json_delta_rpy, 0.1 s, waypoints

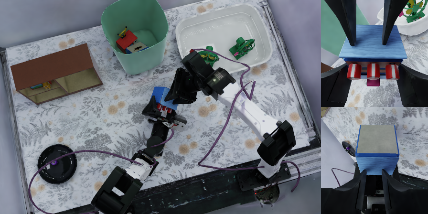R 346 -34 201, 23 52 -82, -41 -71 -56, 30. L 353 -3 145, 86 -51 1, -43 -73 -54, 72. Camera 57 88 1387, 22 -6 -97, -27 -96 0

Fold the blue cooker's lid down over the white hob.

{"right": {"position": {"x": -5.9, "y": -6.5, "z": 2.9}, "rotation": {"roll": -0.9, "pitch": 1.7, "yaw": 0.5}}, "left": {"position": {"x": 0.5, "y": -0.4, "z": -0.4}, "rotation": {"roll": 0.0, "pitch": 0.1, "yaw": 0.3}, "grip": 0.33}}
